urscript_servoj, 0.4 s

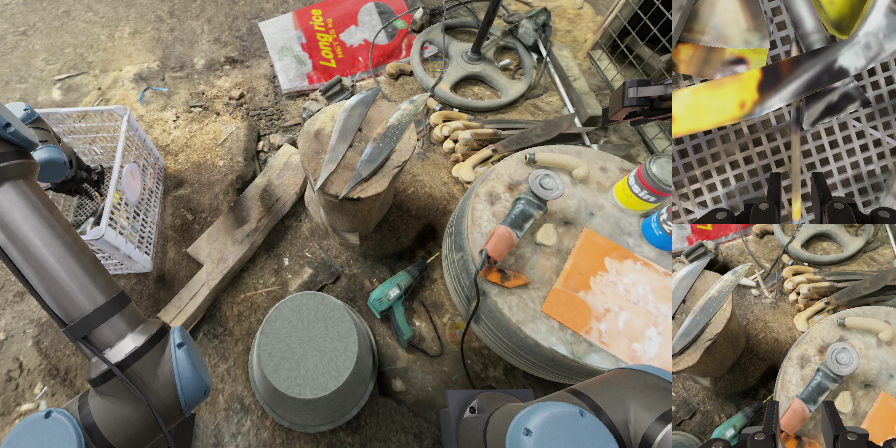R joints -73 -54 -111 -78 83 16, 370 -391 643, 48 0 -88, -2 -100 0, 31. L joints -52 -148 -82 -42 91 -173, 622 662 37, -8 -1 -100, -52 86 4, 23. Camera 62 -33 982, 44 -1 -90, -1 -100 1
servoj([-1.2714, -0.9359, -1.9441, -1.3694, 1.4484, 0.2808]) # right
rq_move(164) # right
servoj([-0.8989, -2.5891, -1.4399, -0.7321, 1.5940, -3.0196]) # left
rq_move(189) # left

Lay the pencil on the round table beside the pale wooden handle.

rq_move(161) # right
servoj([-0.8992, -2.5966, -1.4390, -0.7250, 1.5954, -3.0194]) # left
rq_move(191) # left
